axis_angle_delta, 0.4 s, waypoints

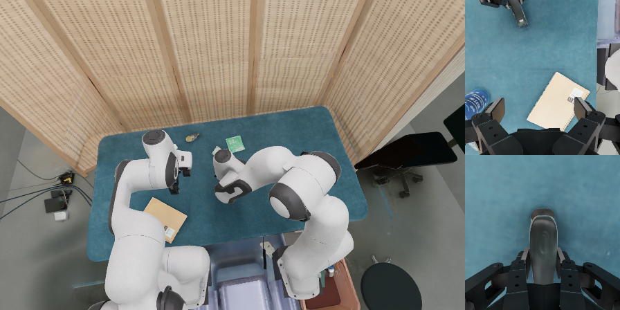R 377 49 48, -1 -1 -100, -94 -33 1, 29. L 319 248 289, -5 -1 -100, -100 1 5, 85. Camera -86 32 1250, 47 -2 -88, -8 -100 -2

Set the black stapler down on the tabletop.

right position: 0.8 1.1 -1.1; rotation: 0.94 -0.31 0.16 0.7; gripper: 0.0
